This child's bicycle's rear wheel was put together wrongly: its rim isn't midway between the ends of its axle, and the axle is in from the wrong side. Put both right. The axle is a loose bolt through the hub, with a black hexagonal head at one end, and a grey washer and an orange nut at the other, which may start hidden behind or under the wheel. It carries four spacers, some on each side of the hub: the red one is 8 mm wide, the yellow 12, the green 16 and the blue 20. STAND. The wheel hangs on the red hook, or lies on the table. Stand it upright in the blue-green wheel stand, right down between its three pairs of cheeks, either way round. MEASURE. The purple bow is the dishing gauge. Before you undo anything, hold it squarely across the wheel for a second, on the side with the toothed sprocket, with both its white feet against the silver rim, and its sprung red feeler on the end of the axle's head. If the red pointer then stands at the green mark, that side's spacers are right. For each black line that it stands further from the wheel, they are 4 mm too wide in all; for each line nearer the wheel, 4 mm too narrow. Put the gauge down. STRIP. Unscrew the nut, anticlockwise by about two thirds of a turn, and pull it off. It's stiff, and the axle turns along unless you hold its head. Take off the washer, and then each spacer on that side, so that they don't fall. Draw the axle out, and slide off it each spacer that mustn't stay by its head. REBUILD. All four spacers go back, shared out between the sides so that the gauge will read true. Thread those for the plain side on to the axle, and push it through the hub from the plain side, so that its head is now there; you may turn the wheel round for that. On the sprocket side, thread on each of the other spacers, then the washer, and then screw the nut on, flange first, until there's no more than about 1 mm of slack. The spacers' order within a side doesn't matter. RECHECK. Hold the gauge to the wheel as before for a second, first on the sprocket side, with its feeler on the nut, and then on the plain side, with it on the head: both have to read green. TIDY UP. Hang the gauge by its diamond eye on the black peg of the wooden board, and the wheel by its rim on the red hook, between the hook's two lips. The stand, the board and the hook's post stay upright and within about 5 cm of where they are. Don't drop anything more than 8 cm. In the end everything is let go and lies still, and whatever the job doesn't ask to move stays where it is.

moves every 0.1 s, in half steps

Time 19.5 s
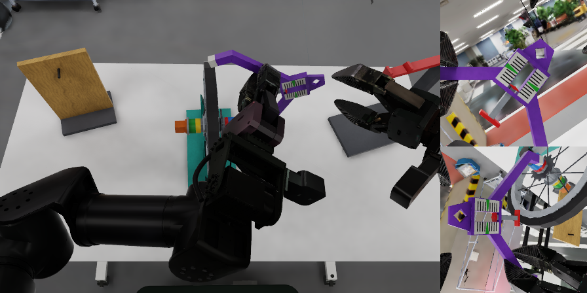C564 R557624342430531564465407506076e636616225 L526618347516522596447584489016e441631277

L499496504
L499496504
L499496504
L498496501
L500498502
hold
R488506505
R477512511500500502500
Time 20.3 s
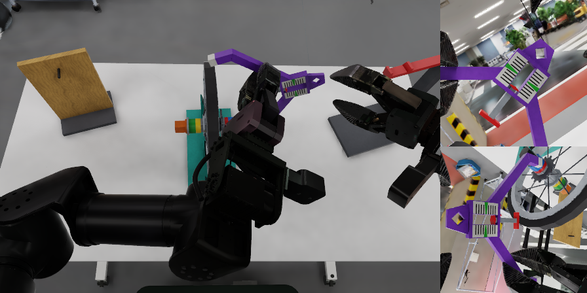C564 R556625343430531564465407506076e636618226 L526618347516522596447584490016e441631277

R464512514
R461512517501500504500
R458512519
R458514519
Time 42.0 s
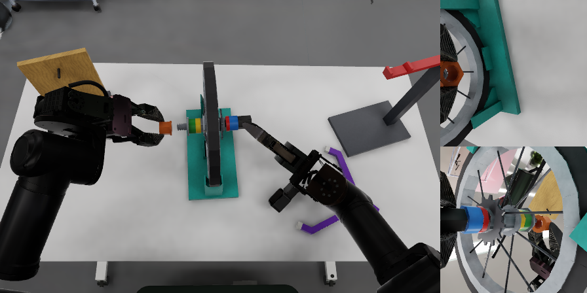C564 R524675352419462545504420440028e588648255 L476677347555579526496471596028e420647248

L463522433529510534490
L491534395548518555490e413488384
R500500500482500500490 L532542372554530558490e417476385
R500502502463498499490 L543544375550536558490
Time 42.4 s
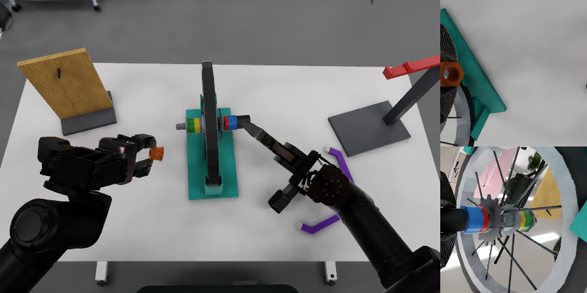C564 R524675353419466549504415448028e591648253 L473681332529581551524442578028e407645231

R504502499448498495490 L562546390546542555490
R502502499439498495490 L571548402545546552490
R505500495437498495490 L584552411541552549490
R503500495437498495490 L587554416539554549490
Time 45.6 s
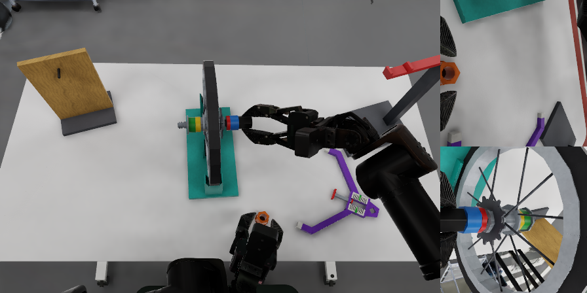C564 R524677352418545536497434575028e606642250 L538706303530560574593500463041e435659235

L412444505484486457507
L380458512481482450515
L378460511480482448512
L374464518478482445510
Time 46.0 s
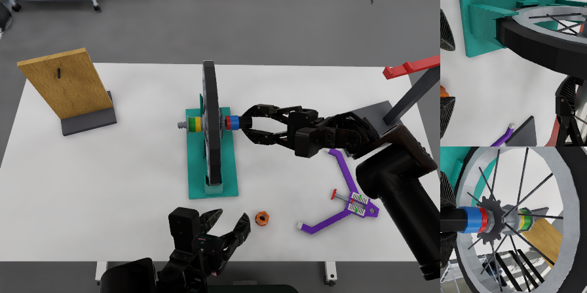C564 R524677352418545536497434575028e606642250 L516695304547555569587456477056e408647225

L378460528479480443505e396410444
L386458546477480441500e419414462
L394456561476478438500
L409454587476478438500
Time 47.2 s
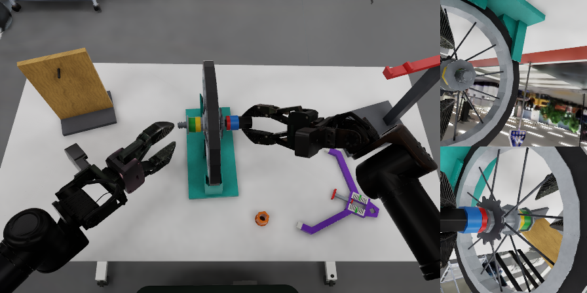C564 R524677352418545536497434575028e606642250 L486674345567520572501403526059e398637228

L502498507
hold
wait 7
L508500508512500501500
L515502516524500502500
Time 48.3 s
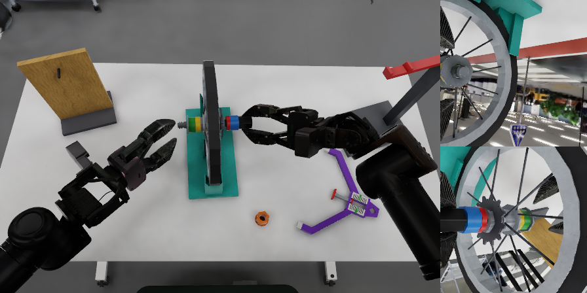C564 R524677352418545536497434575028e606642250 L487674347566515573502402519059e401640229

L522510520533500502500
L525512523538500503500
L522512518530500503500
L515508514520498501500
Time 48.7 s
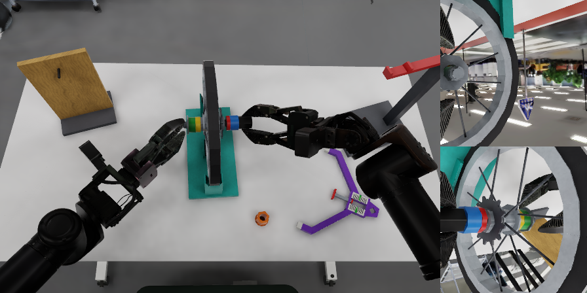C564 R524677352418545536497434575028e606642250 L491675351566499575504400496059e407645232

L504504509510498500460
L501504502502500500460
L500500500500500500460
L500500498500500500460
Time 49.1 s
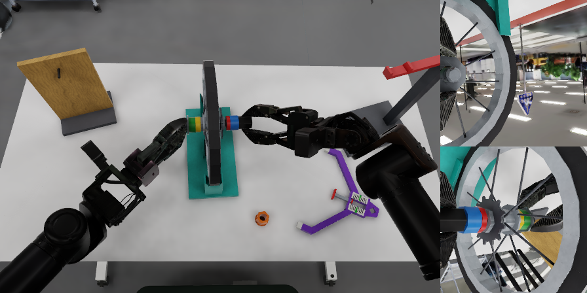C564 R524677352418545536497434575028e606642250 L492675352566497575504400493041e409646232

L500500498500500500460
L500500498500500500460
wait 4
L482502500
L463502501
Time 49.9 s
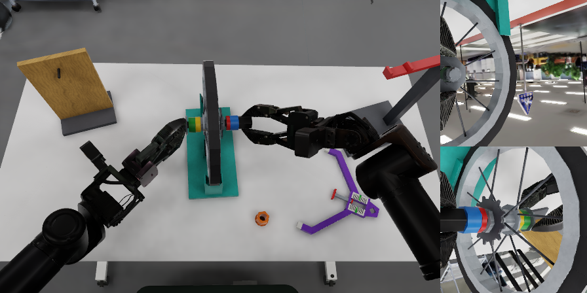C564 R524677352418545536497434575028e606642250 L491675351566497575504400493041e409646232

L438504499
L427504496
L466522453500502525490
L512538408501504546490
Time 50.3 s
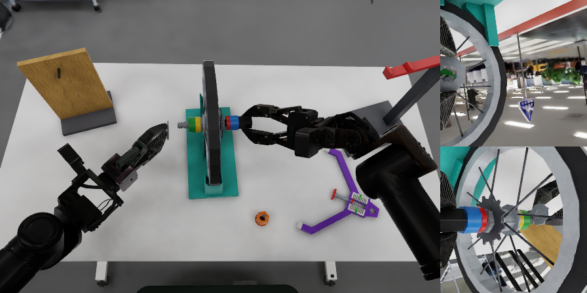C564 R524677352418545536497434575028e606642250 L481678346566504575516402492041e401640228

L551542377502508552490
L558544374502508552490
L560542375502508550490e485486445
L560542375502508552490e496496450
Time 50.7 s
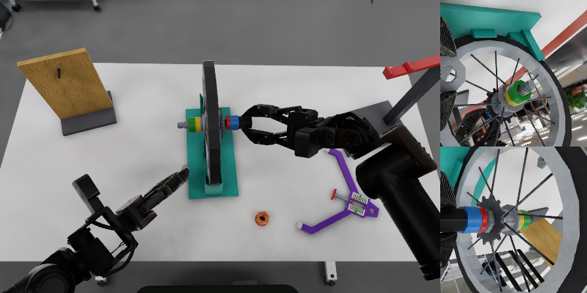C564 R524677352418545536497434575028e606642250 L492687322563529572553416487041e396636218

L567548389501508562490
L578554402503510571490
L590556436504510577490
L595556466505512581490
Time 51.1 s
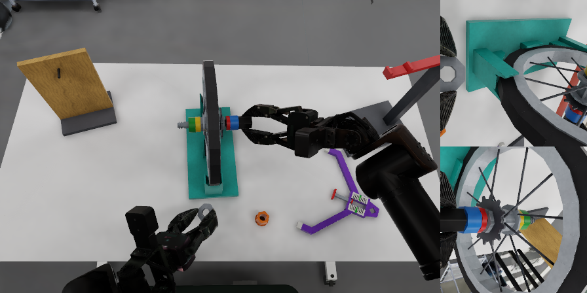C564 R524677352418545536497434575028e606642250 L503700305545556570586451484041e402642216

L597550493507514580490
L592556502507512580490
L563546505505508547490e613552544
L536534505501506513490
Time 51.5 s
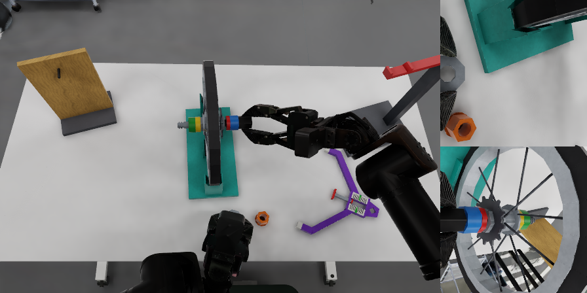C564 R524677352418545536497434575028e606642250 L519710304519569570597499475041e428658229

L499534504
L498526500
L500514498
L500508498
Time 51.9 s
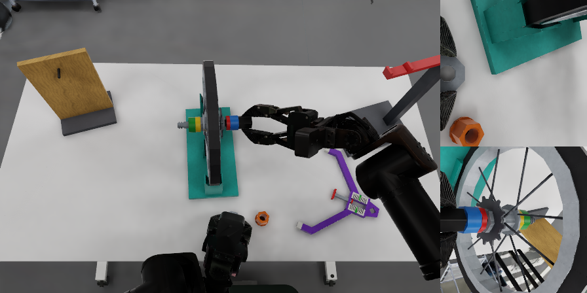C564 R524677352418545536497434575028e606642250 L519715304518570569597500475041e429659228

hold
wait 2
L500500500500498500515
L500500500500498500515
L500500500500500500513
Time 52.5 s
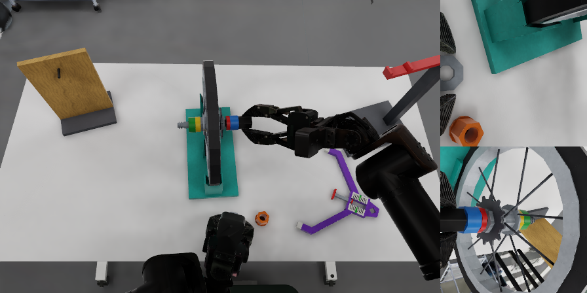C564 R524677352418545536497434575028e606642250 L519715304518570569597500475049e429659228

L498500500500500500506
L493472494
L491446487
L455430497495492470500
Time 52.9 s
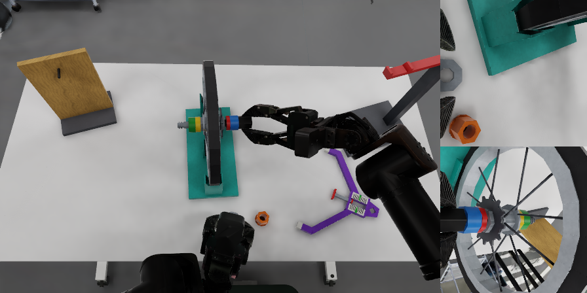C564 R524677352418545536497434575028e606642250 L518710303517570569597500475054e428658228

L419432505488484441500
L378438519486476433500
L382440520483476428500
L387444540483474428500
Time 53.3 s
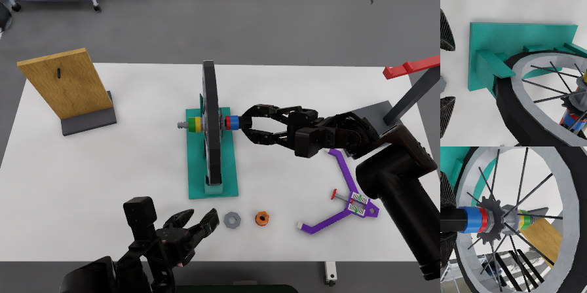C564 R524677352418545536497434575028e606642250 L500695306546560565583444493054e400641216

L399444558483474428500e430414466
L426446585483476428500e470458487
L444446604483476428500
L467444619484476430500
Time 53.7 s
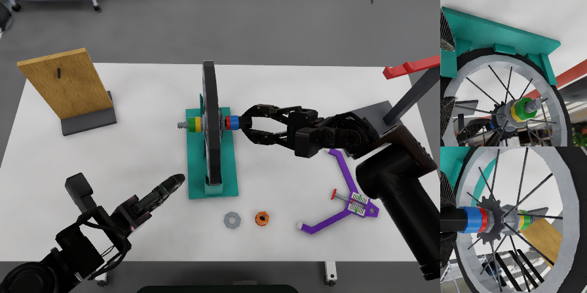C564 R524677352418545536497434575028e606642250 L488684322563540567540410515054e394633215

L481444627486476433500
L496450618490480442500
L502458610491484452500
L511478571494492474500
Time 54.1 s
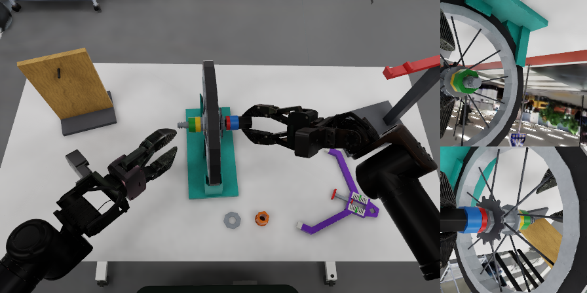C564 R524677352418545536497434575028e606642250 L487675343566521572502404526054e403643222

L515492539500498492500
L511500513
L505498505e510508500
Le507506496
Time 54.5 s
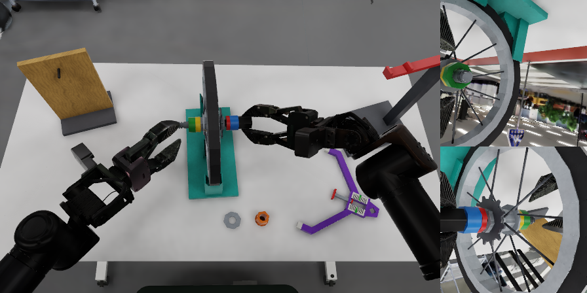C564 R524677352418545536497434575028e606642250 L489675346566519572500403526054e406645225

hold
hold
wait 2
L509502506510500502500
L515502514518500502500
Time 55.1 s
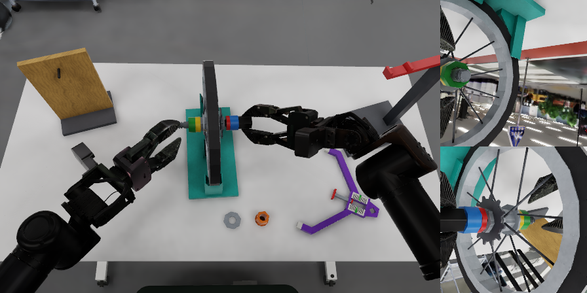C564 R524677352418545536497434575028e606642250 L489675347566517573501402521054e407647225

L524504520524500502500
L525502525528500503500
L524502520522502503500
L517502516516502502500
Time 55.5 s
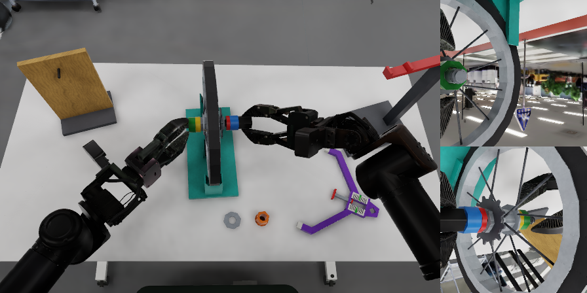C564 R524677352418545536497434575028e606642250 L493676351566507575503400506054e412650228

L508498510508500500460
L503500503502500500460
L501496502500500500460
L502500500500500500467
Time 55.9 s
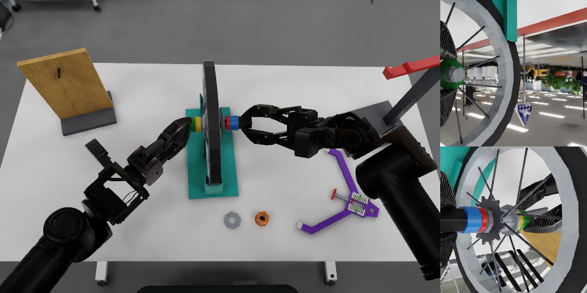C564 R524677352418545536496434575028e606642250 L494675352566504575503400502034e413650229

L500500500500500500467
L500500500500500500467
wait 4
L484500500
L465500502
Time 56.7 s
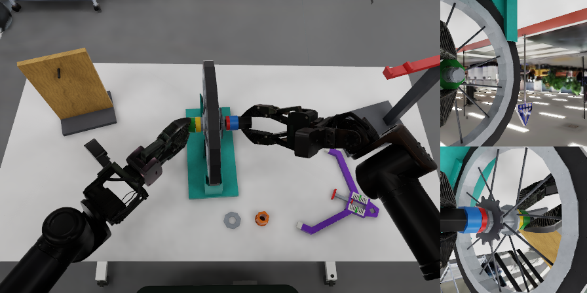C564 R524677352418545536496434575028e606642250 L493675352566504575503400502034e412650229

L440500500
L430500499
L428508491501500511490
L433514479502502519490
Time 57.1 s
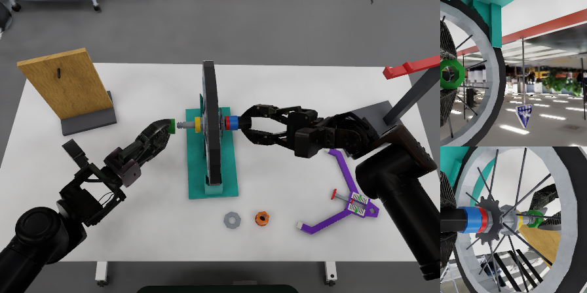C564 R524677352418545536496434575028e606642250 L480677350566506575507400502034e405645227

L470534445505508547490
L506552417509512572490
L527554399510516579490e460462453
L532554397508516578490e470468462
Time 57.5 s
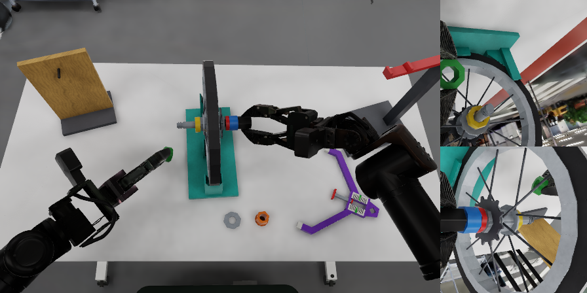C564 R524677352418545536496434575028e606642250 L479688335561536571556417494034e397637220

L529554400508516578490
L531552398508516578490
L531554398507516580490
L535554398508518578490
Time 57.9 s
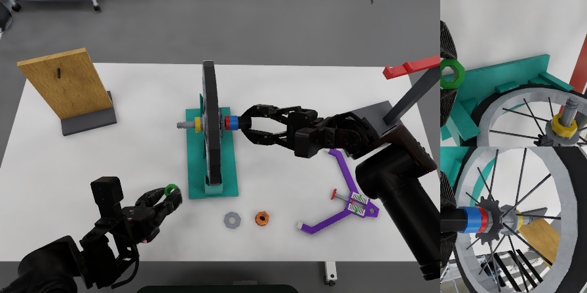C564 R524677352418545536496434575028e606642250 L482701316536563569592465484034e396635218

L535550410506518569490
L535552416505516563490
L526542453504510536490e542544496
L524536477500506508490
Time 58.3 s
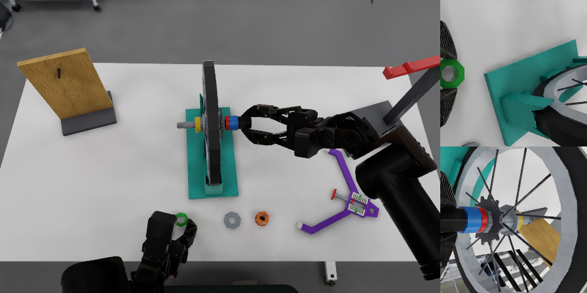C564 R524677352418545536496434575028e606642250 L487711303518570569597500475034e403643218

L500528498
L499522496
L500510498
L500504498
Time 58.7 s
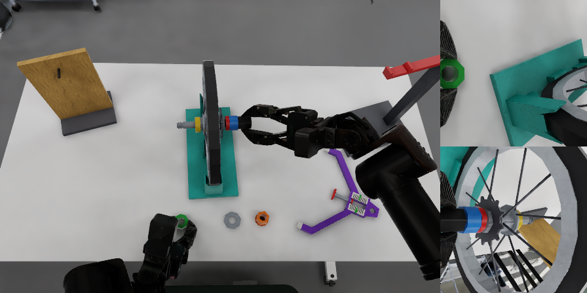C564 R524677352418545536496434575028e606642250 L487714303517570569597501475034e404644218

hold
hold
L502500499498500500515
L502500499498500500515
L500500500500500500513
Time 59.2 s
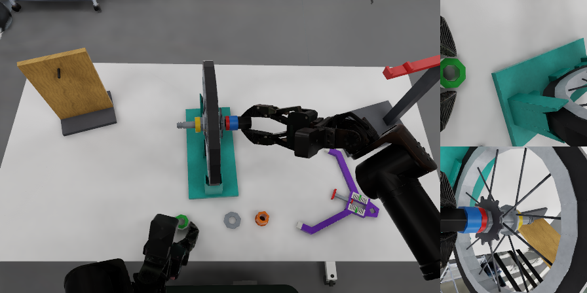C564 R524677352418545536496434575028e606642250 L487714303517571568597501475044e404644218

L500496502502500500506
L499468496499498498500
L499440489497498495500
L499424531493488461500
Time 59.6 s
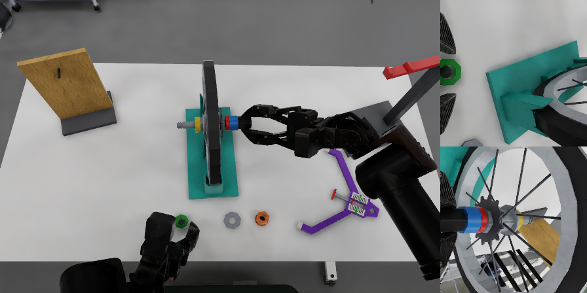C564 R524677352418545536496434575028e606642250 L488707302522571567597492477047e402642218

L500424566487478429500
L485426595485472420500
L485436595483472418500
L482438597483470418500
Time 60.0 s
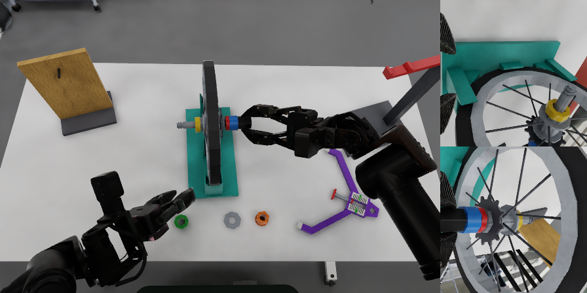C564 R524677352418545536496434575028e606642250 L490692318551558564576436497047e397637217

L485442593481470419500e522526493
L489440596481470417500e537542499
L489438594480472415500
L494444593482474423505
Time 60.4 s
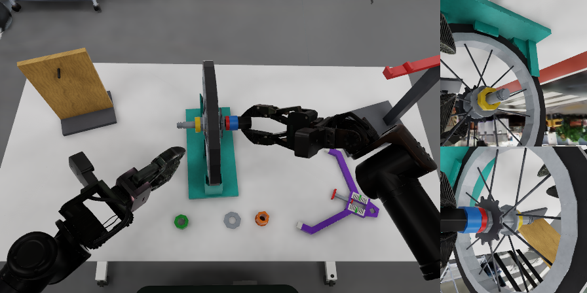C564 R524677352418545536496434575028e606642250 L490681333565534568530406519047e402643217

L500450591486476433505
L511474563493486461500
L514496536499496489500
L511500515
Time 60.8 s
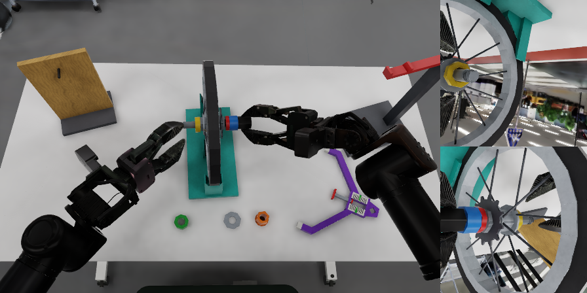C564 R524677352418545536496434575028e606642250 L491675346566519573499404526051e411650222

L505500505
hold
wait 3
L510502509510500502500
L517502516520500503500
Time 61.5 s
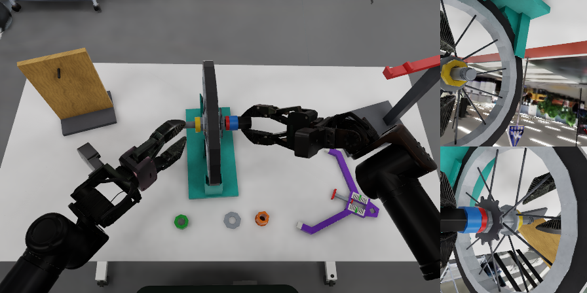C564 R524677352418545536496434575028e606642250 L492675348565516574500402521051e413651224

L524504520524502502500
L525508523528502503500
L522506520522500501500
L517506514514500501500
